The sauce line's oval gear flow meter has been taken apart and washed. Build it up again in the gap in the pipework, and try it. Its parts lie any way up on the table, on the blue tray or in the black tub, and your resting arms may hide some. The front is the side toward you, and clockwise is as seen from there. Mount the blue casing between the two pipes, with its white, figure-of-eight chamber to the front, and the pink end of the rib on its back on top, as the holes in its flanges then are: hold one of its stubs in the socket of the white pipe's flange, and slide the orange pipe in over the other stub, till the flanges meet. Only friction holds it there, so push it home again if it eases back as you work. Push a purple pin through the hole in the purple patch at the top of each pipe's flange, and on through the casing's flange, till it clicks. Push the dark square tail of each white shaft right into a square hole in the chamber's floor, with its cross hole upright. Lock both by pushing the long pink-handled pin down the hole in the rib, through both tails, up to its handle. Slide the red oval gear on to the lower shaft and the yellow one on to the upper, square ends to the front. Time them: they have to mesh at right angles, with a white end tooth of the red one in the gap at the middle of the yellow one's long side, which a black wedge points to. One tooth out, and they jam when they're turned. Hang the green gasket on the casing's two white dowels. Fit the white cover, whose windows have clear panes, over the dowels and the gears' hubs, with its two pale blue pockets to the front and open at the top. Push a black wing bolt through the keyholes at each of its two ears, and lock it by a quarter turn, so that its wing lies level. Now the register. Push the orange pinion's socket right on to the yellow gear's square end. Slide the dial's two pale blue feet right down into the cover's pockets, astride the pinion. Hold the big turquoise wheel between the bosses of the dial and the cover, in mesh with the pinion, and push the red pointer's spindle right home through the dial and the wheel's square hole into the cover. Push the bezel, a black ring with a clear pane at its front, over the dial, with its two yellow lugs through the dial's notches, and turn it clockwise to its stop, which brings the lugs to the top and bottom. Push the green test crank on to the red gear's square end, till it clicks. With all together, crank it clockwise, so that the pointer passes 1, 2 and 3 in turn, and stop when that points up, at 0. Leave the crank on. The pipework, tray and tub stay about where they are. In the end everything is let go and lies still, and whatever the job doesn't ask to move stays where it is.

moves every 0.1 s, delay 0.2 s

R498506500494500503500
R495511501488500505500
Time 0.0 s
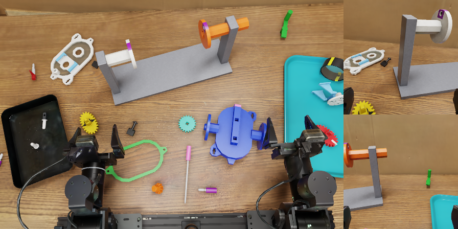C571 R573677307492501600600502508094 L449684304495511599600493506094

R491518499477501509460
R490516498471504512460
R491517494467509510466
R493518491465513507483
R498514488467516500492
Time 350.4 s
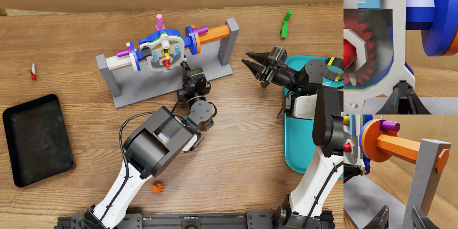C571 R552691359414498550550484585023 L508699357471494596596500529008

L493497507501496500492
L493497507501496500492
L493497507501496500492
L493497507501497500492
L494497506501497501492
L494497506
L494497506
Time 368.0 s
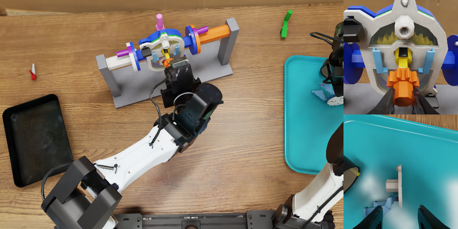C571 R627699335550587499507495400035 L498675342470526592595499531017

hold
hold
hold
hold
hold
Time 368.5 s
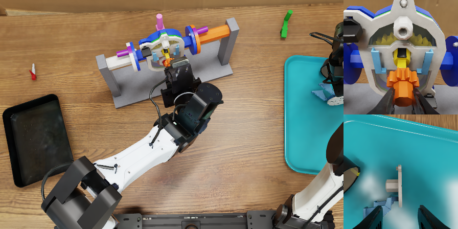C571 R627699335550587499507495400035 L499674342471526592595498531017

L499501499499500501490
L499502499498500502490
L499502499
hold
hold
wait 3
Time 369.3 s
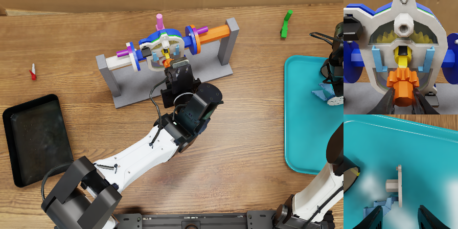C571 R627699335550587499507495400035 L498675342471526592595500531017

L501498501
L501498501
L501497501
L501497501
L501497501
L501497501
L501498501
hold
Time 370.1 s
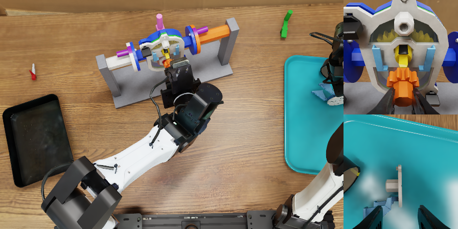C571 R627699335550587499507495400035 L498675342470527592595501531017

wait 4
L500500501
L499500501
L499500502
L499500503
L500500503499501500490
L500501503
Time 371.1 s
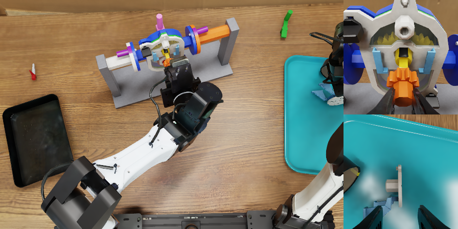C571 R627699335550587499507495400035 L498675342470527592595500531017

L500501503
L500502503499502501490
L500501503
L500501503
L501501502
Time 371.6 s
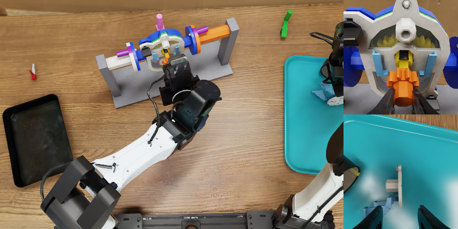C571 R627699335550587499507495400035 L498674343471527592595499531017

hold
hold
hold
hold
hold
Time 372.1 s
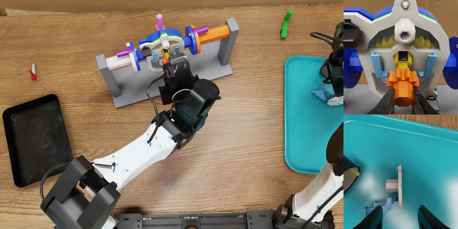C571 R627699335550587499507495400035 L498674344471527592595499530017

hold
L499501502
L498500504
L496500506501499499490
L496499507
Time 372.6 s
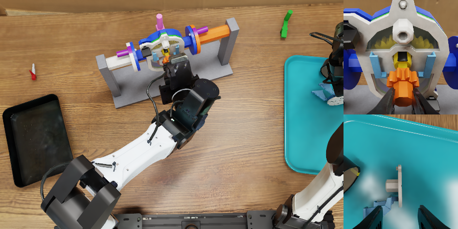C571 R627699335550587499507495400035 L498674344472527592596501529017

L496499507
L496498505
L495497505501498500490
L493497505501497500490
L493498504501497500490
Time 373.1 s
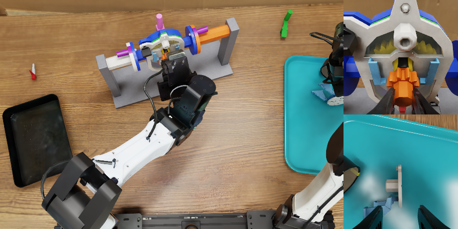C571 R627699335550587499507495400035 L497674346472527592596499529017

L493498503501497500490
L493498503501497500490
L493498503501497500490
L493498503501497500490
L493498503501497500490
L494498503501497500490
L494498503501497500490
L494498503501497500490
L494498503501497500490
L494498503501497500490
L494498503501497500490
L494498503501497500490
R502505500 L499499501500499500523
R503510500 L503500499500501500523
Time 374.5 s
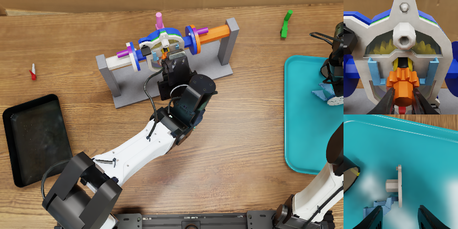C571 R627699335550587499507495400035 L497674347472527592596500529017

R507521499500499500500 L503500498500501500515
R511532498 L507502495
R513536493497498501500 L508502491
R513535493496498501500 L509501488
R509527494496498501500 L511499480
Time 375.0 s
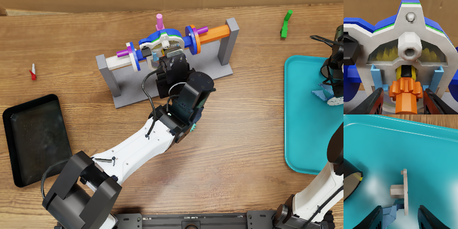C571 R630704336551586501506498400035 L495673348471526592595499531038

R506521495496498501500 L512496472
R502514496497498501500 L514492466
R501510496498498501500 L512487465502501497500
R500508496 L509488468502500496500
R500508496 L507492472502500497500
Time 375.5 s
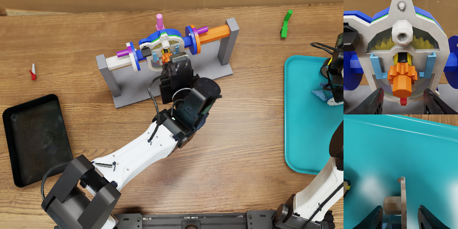C571 R633710336551586500506496400035 L498674344471528591595503530038

R500507496 L507493476502501497500
R500507496 L505493480502501497500
R500506497 L505494481502501497500
R500503499 L505495481
L506495479
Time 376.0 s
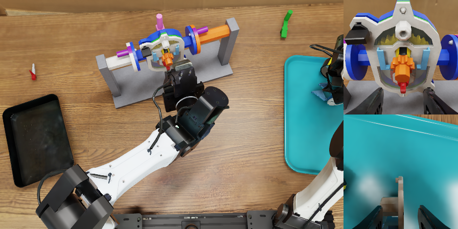C571 R633712335551586500507495400035 L500671337470527591595502530038

L506494479
L506494480501502498500
L505494483501502498500
L504494486502501497500
L504494487502501497500
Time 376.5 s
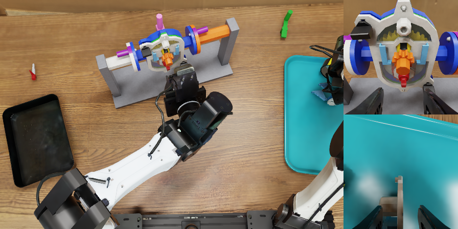C571 R633712335550586500508495400035 L500671334470528591595502531038

L504494487502502497500
L505494488501502498500
L505494488501502498500
L503496491
L501499495
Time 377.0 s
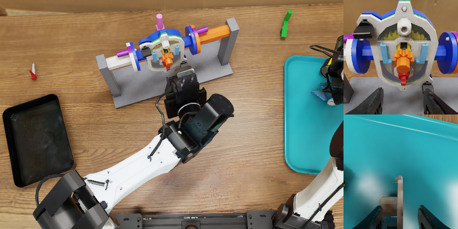C571 R633712335550586500508495400035 L501670332470527592595501531038

L499502497
L499504498
L499504498
L499504498
L499503499
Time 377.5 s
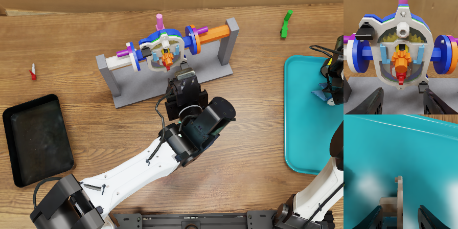C571 R633713335550586500508495400035 L502668331471527592595498530038

L499502499
hold
hold
hold
hold
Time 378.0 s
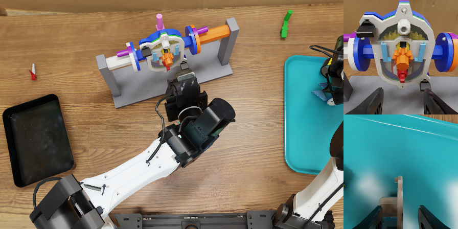C571 R633713335550586500508495400035 L501669331471527592595499530038

R500500500500500500466 L500496503496503496500
R500500500500500500466 L499492506493506492500
R500500500500500500489 L502478508486512479500
L505464509481517469500
R499497500 L508451498478519458500
R497493501 L512449484476520454500
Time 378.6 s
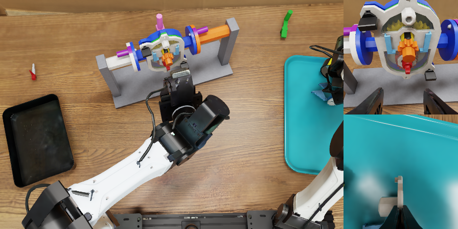C571 R633713335550586500508495400005 L498669330477541589597501524038

R494482502 L524455479474520454500
R492471503501498500496 L536460481474520455500
R483464515504490498496 L557473502474518458500
R474459529509482496496 L571486520473517462500
R458458541512469493496 L568501527475514471500
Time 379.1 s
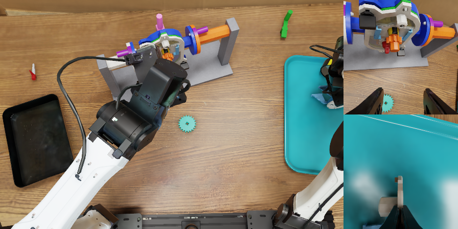C571 R632712332549587495508490401005 L498651324518568571591461514038

R447463545513460491496 L555507522479511477500
R438471536509455490496 L534498512488507483500
R435476529506454488496 L519490507494504488500
R434473523507454485496 L509490505497502492500
R432469519508454483496 L506493507499502494500
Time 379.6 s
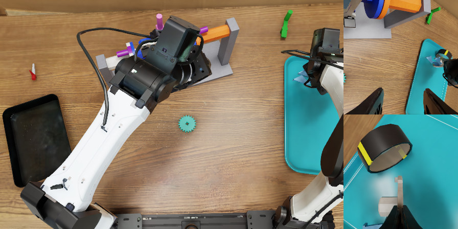C571 R615704348551580531547504412005 L517653331546574549579441517038

R431466512509455481496 L504497508499501496500
R429466508510455479496 L504497508499501497500
R429465500511457477496 L504497507
R428465494512458476496 L503498504
R429462486515460474496 L501499502
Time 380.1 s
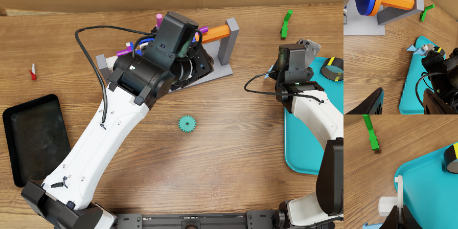C571 R588697356537562569588500453005 L519651331549573547576437517038

R430461481517461473496 L500499502
R433461472519463472496 L500499501
R435461466521465471496
R438460461523468471496
R439459458525470471496
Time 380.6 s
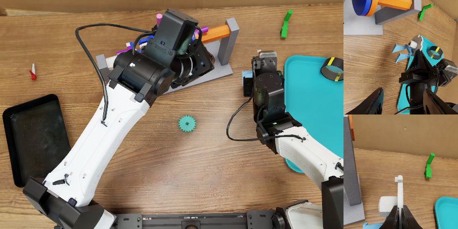C571 R560685350510533594597478498005 L519650332551573546575437517038

R440456463525475473496
R440455469525479475496
R450460478520484481496
R462469483515489485496
R478480490510494490496
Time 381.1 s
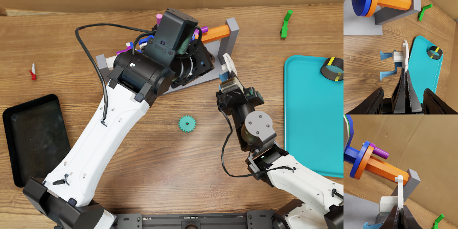C571 R536670336480501598583447517005 L519650332551573546575436517038

R486483494507496495496
R492488497504498497496
R493489497503498499496
R493489497503498500496
R493489497503498501496
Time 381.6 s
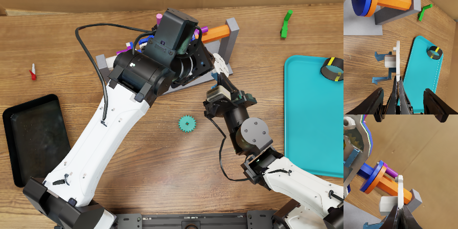C571 R531666333474495597576437517005 L519650332551573547575436517038

R495489498502498501496
R497489499
R498489500502499502496
R498490500502499502496
R498493499
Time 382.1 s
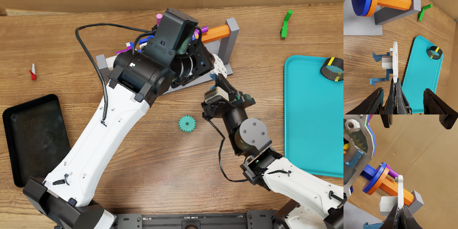C571 R529665333473495596575436518005 L519650332551573547575436517038

R499496499
R500498500
hold
hold
hold
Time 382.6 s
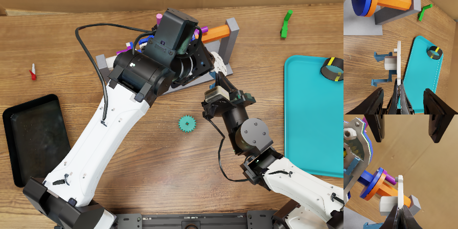C571 R529663333473493596576437517005 L519650332551573546575436517038

L502505503
L503509506499501500500
L507516511
L509520512
L508521511499502500500
L507521506498502501500
L506522503497502502500
L506522502497502502500
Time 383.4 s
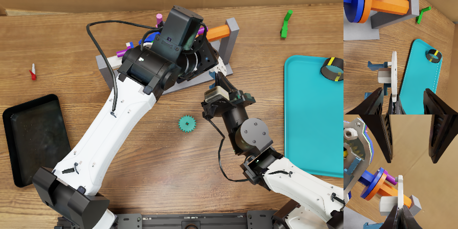C571 R529663333472493596575437517005 L522654337551571547575435516038

L506521501497502501500
L505519500498502501500
L504518499497502502500
L504519499497502502500
L505519499497502502500
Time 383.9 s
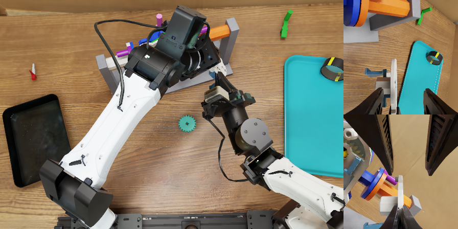C571 R529663333472493596575437517005 L524657340552571547575435516038

L505516498
L504513497
L503512496
L503511496
L503511496
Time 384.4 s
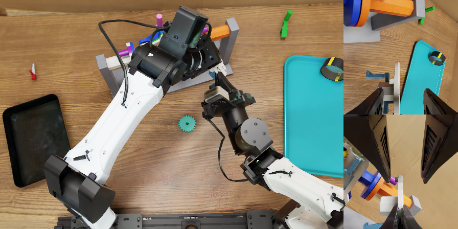C571 R529663333472493596575437517005 L525659341551572546575436517038

L503511496
L503511496
L502508496
L501504498
hold
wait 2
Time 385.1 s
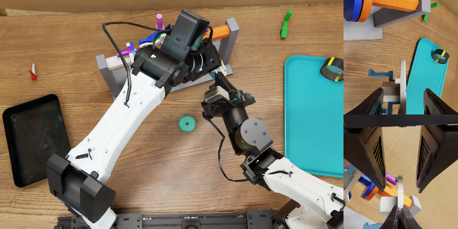C571 R529663333472493596576437517005 L525662340551574545576437517038

L500500499500500499461
L500500500500500500461
L499499499500499500486
L500498499
L500498499
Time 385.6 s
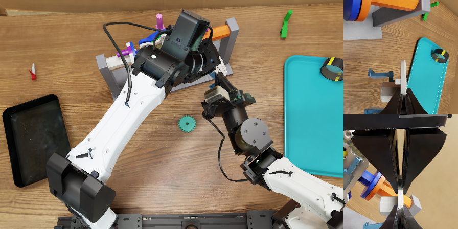C571 R529663333472493596576437517005 L525662340551574544576437517005

L499498499
L499498499
L500498499
L500498499
L500498499
R500500500500500500517 L500498499
R501501501500500500517 L500498499
R501501501500500500512 L500498500
L497498502
R501502497 L497498502
R501502494 L497498502
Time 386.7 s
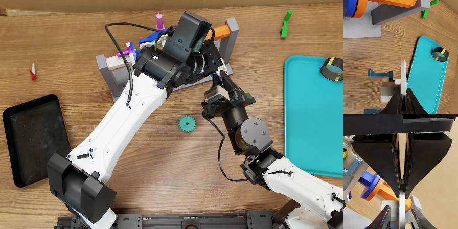C571 R529663333472493596576437518020 L526662339551574544576437516005

R503503487 L497498502
R507503481 L497498502
R508508472 L498498502
R511514467498501498500 L498498501
R512515471497502498500 L494496501503505502496
R512514477497503498500 L490494501506511505496
R509513486498503498500 L482489501512523510496
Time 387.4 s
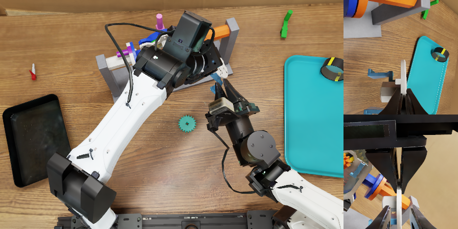C571 R530661325470491595576438518020 L526662339551574544576437517005

R507514492498503498500 L478482500517534513496
R513518500496507493500 L478473499523542513496
R519519505496511488500 L481466498527548512496
R533522512495519479500 L482467494529551512496
R544521517495526472500 L483465494531553510496
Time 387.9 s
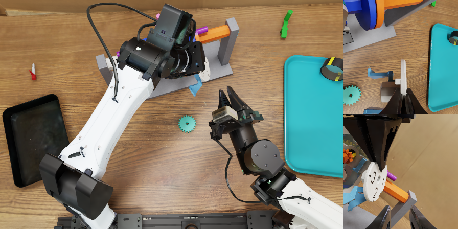C571 R532662321472493596576437517020 L516662338550579537586451489005

R545518521495526473500 L483465492532553508496
R540513522495523477500 L484464491534553507496
R519512522496509494500 L485465491534552505496
R500511522499497510500 L486465491535550503496
R482511521500486525500 L489472502530541501496
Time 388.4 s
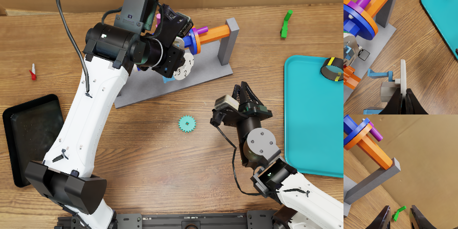C571 R544669328495504600558419506020 L505654335556578527569475432005

R470512520499478534500 L491482511525533500496
R465514516496473539500 L497491517517523498496
R464515512494470540500 L499502520509515498496
R465516506491468540500 L503504514504510497496
R467517502489467538500 L504500510503507497496
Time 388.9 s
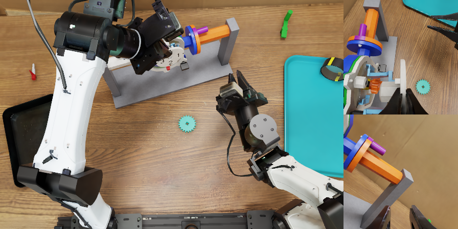C571 R540672337479498598580442516020 L498647336563573526537501407005

R472516498488471531500 L502497508503505497496
R477515495489476524500 L503497506502504497496
R484510494492484515500 L503499505501504497496
R491507496494490508500 L503499505501503497496
R496505497496495504500 L503500504500503497496
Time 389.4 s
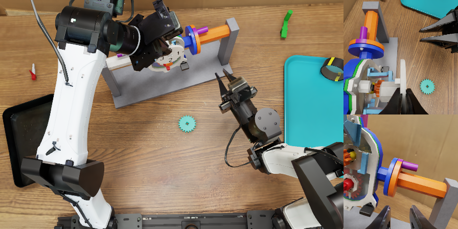C571 R531676339451492587586479546020 L498647338564573525533503406005

R499504498498498502500 L503499502
R500505499 L502499501
R500505499
R501505499
R501504499
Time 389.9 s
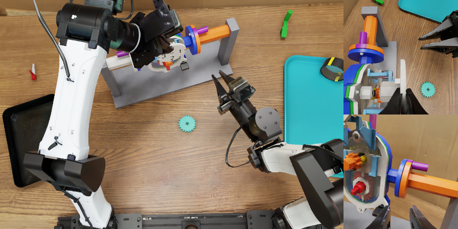C571 R529677339446492584584485552020 L499647339567571523530503405005

R501503499
R501504499
R501503499
R501503499
R501503499
R501503499
R501503499
R501502499
hold
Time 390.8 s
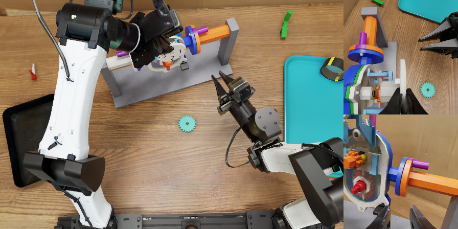C571 R529677339446492584584486552020 L499647339567571523530503405005

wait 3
L499501501
L499503502
L498504504
L497506505
L497506506500501500496
L498505505
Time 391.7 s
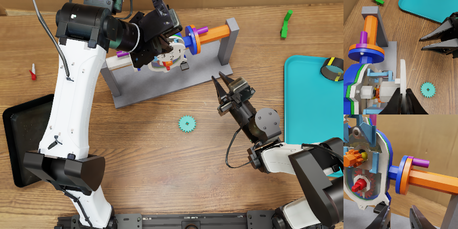C571 R529678338446493584584486552020 L498648340567571523530502405005

L499504504
L501501502
hold
hold
hold
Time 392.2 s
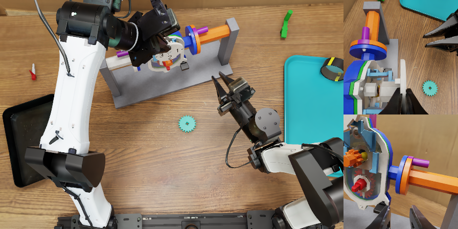C571 R529678338446493584584486552020 L497650341566572522530502405005

L503499500
L504499499500502500496
L504499499
L504500499
L504500499
L504499499
L503499499
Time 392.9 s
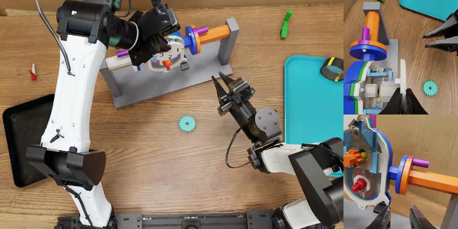C571 R529678338446493584584486552020 L497650341566572522530501405005

L502499499
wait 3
L502500500
L502500500
L503500500
L502500500
L502501500
L501503501
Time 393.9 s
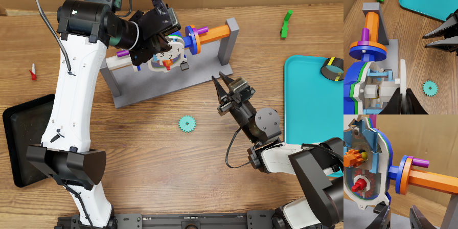C571 R529678338446493584584486552020 L498650341566572521529502404005

L501504501
L501505500499499501496
L501506500
L500507500498499502496
L499508500498499502496
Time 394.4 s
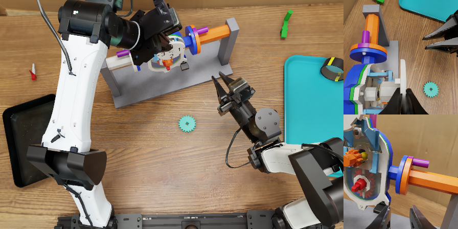C571 R529678338446493584584486552020 L499649342567571522528503404005

L499509500498499503496
L499509500498498503496
L498510501498498503496
L497510501497498503496
L497510500497498502496
L497509500497498502496
